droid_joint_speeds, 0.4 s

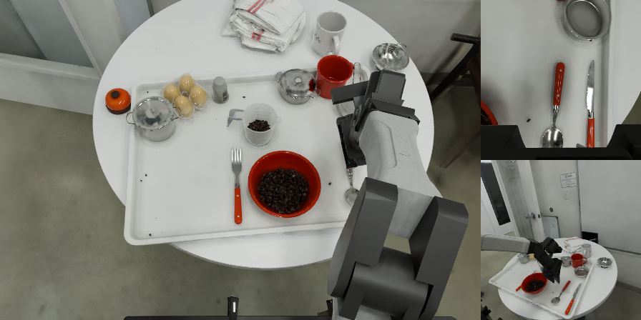R joints -18 139 108 -36 2 -27, 487 -189 118, 37 -16 -92, 10 -97 22, 31. Camera 154 71 803, 45 0 -89, -1 -100 0

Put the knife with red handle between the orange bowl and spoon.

[-0.27, 0.27, 0.26, -0.04, -0.03, -0.05, 0.57]
